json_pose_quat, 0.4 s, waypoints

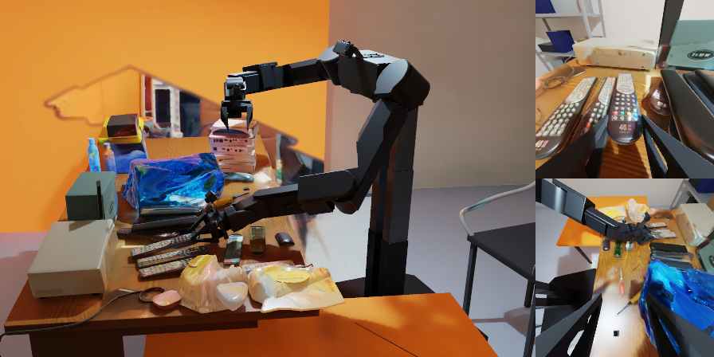R 398 -172 269, 19 74 -65, 97 -25 -1, 62. L 640 142 48, 95 -3 -30, -3 -100 -2, 47. Camera 1008 1740 816, -33 -88 -34, -94 35 0
{"right": {"position": [0.398, -0.172, 0.269], "rotation": [0.259, -0.718, -0.555, -0.330], "gripper": 0.062}, "left": {"position": [0.640, 0.142, 0.048], "rotation": [0.003, 0.806, -0.018, 0.591], "gripper": 0.047}}

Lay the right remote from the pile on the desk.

{"right": {"gripper": 0.064}, "left": {"position": [0.633, 0.133, 0.031], "rotation": [0.010, 0.815, -0.017, 0.579], "gripper": 0.025}}
